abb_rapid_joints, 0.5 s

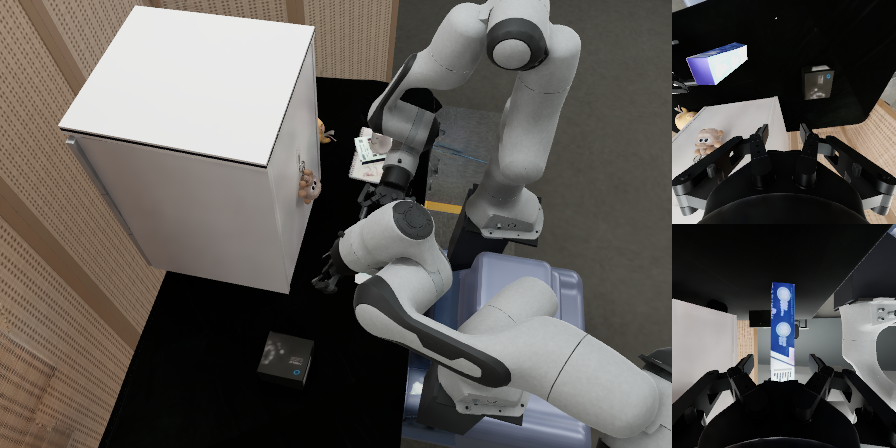R joints 3 4 -4 -165 91 101 -34, 295 -29 151, 9 98 -19, -100 9 1, 85. L joints -35 -62 30 -165 40 130 107, 369 219 335, 47 -5 -88, 10 99 0, 50. Camera 219 681 1317, 14 -50 -85, -97 -26 0
T_ROB_R: MoveAbsJ [2.6,3.9,-4.4,-165.2,91.1,100.9,-33.5], vmax, fine, tool0;
T_ROB_R: g_MoveTo 84.7;
T_ROB_L: MoveAbsJ [-34.7,-62.3,29.8,-164.9,40.0,130.1,107.3], vmax, fine, tool0;
T_ROB_L: g_MoveTo 50.0;

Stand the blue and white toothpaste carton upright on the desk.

T_ROB_R: MoveAbsJ [1.2,2.7,-5.1,-165.8,88.6,99.3,-33.2], vmax, fine, tool0;
T_ROB_L: g_MoveTo 50.2;
